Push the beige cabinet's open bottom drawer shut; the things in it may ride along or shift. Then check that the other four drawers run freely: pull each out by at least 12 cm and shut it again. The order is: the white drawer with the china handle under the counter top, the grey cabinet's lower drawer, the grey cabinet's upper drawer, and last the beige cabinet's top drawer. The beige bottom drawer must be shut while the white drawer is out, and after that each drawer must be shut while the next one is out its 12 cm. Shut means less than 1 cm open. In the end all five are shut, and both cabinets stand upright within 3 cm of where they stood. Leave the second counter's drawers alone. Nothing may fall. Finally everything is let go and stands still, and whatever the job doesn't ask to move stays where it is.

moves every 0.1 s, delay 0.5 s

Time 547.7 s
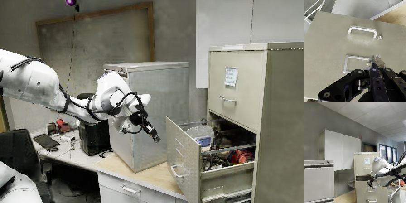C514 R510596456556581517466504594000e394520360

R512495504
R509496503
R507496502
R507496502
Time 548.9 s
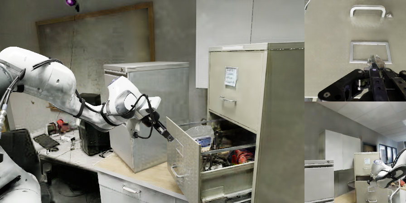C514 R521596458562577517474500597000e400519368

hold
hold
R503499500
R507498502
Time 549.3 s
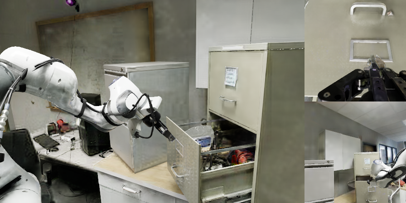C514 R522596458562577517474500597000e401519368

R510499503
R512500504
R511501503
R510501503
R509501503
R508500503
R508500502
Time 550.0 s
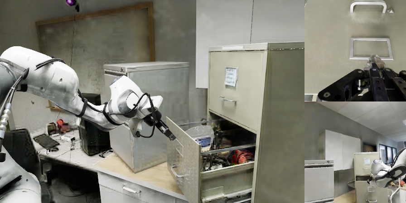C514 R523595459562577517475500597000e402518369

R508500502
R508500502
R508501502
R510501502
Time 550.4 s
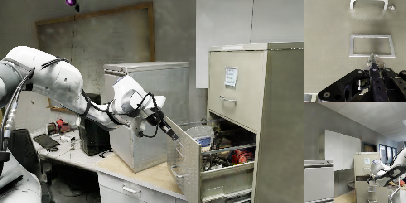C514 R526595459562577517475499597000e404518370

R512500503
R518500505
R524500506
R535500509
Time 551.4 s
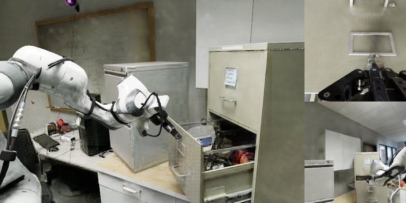C514 R530595461562577516475499597000e409518372

R603500528
R596500526
R586501523
R571501519
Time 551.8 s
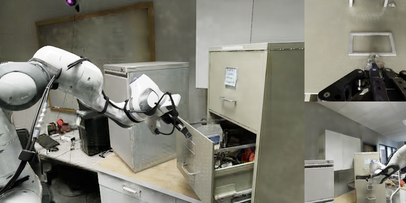C514 R543595464562577517475499597000e420520377

R558501515
R544501511
R534501508
R527501506
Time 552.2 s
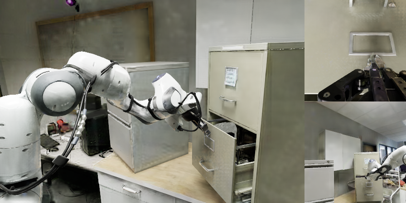C514 R569595471562576517475499597000e439526385

R522501505
R519501504
R517501503
R516501503
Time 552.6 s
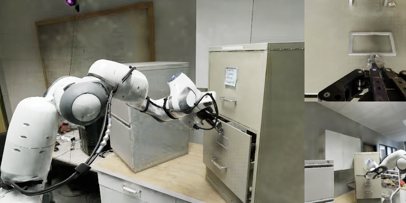C514 R581595474563576517475499597000e449532389

R516501503
R516501503
R516501503
R516501503
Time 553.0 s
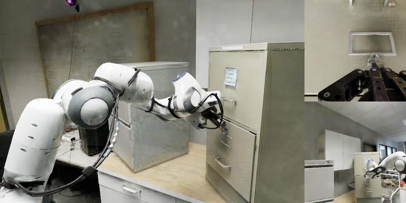C514 R585595475563576517475498597000e453535391

R518501504
R518501504
R518501504
R518501504
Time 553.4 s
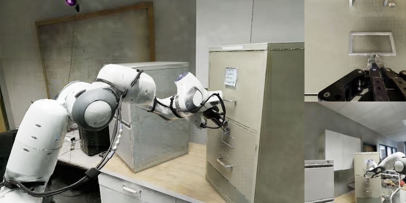C514 R587595476562576517476499597000e455536392

R518501504
R518501504
R518501504
R518501504
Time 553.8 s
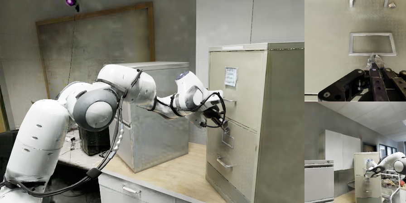C514 R587595476561577516476499597000e455536392

R518501504
R505506503497497497500
R492511503496496496500
R472524505492494493516
R452535507489492492516
R430546507486491491530
R415547505484489490522
R409547502484488490531
R408546499484487489523
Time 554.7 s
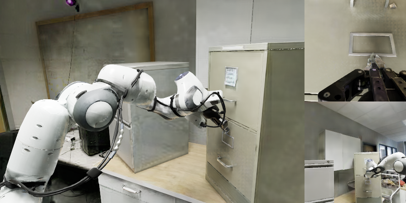C514 R587596476563576515474502597002e455536393

R411546497484486489514
R413546497484485488506
R416547498483484488500
R419546498482484487500
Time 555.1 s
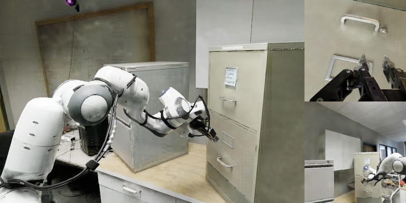C514 R569613484571570512464521591036e448533396

R422544500482483485500
R424543502483483484500
R426544505483482484500
R428547508483481484500
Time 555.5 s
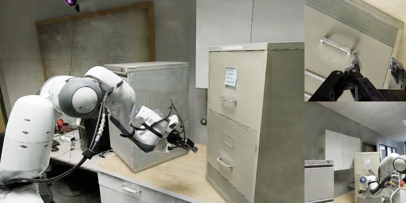C514 R545630489577563514453540579051e440530398

R430550511483479484500
R432552513483478483500
R434553514483477483500
R435553516483476483500
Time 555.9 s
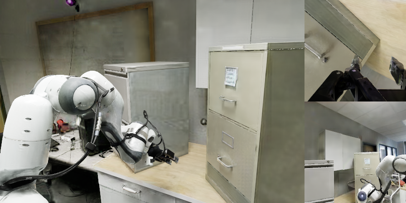C514 R521646492581555520445559560051e436531403

R437554519483475483500
R438555521482474482500
R441556524482473482500
R443557528481472482500
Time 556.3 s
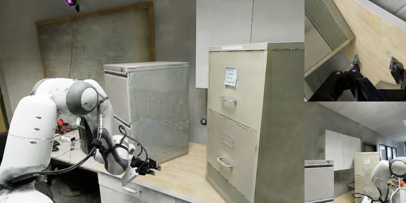C514 R499663498582547531444575534051e433536413

R448559536482472482500
R453560541482471482500
R464558545484474483500
R475554546486477485500
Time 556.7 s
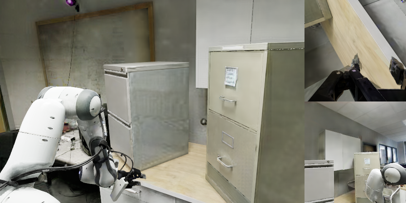C514 R481678504579543544448585510051e430544423

R490544544490483487500
R500536541492487489500
R506526533494491492500
R508518526495494494500
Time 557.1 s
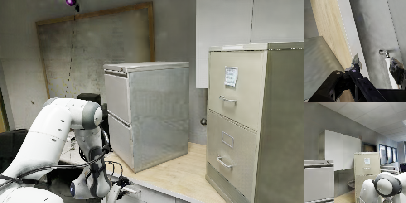C514 R461699516567543561462590478051e427559436

R506510518496496496500
R504506512496497496500
R502502507497497496500
R502501504497497496500
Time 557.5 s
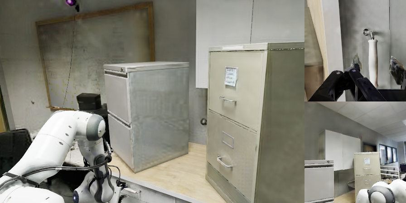C514 R458710526562542567473591468051e427570442

R502500501497498497500
R501500500497498497500
R501499500497498497500
R501499500497498497500
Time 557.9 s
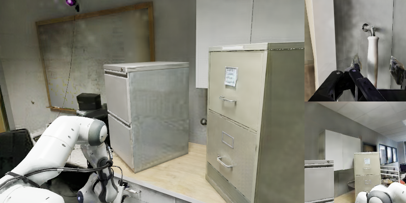C514 R460713531561542568475591466051e428576444

R501499500498498497500
hold
hold
hold
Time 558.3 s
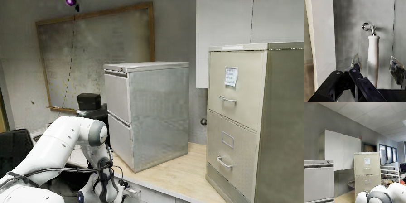C514 R460714532560542568476591466051e428577444

hold
hold
hold
hold
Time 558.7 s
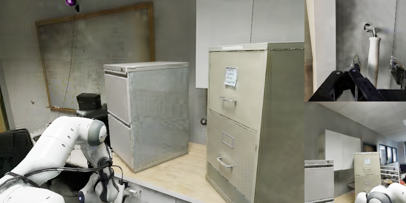C514 R460714532560541568479591464051e427577444

R504499504500501500475
R506498509499501500475
R506499508499501500460
R505500506499501500462
R504502501500501500470
